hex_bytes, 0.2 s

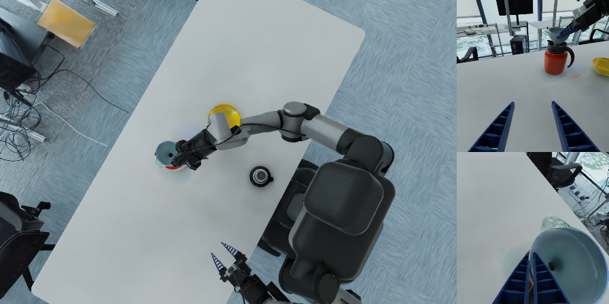R -214 1247 85, -67 65 -36, -58 -16 80, 4. L -41 1236 -251, -69 26 68, 70 1 71, 51. Camera 1453, 0 99 10, 100 0 0

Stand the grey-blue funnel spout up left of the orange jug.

9A185169B82081F83DFFF7F380B7FC7F67F87FE80F
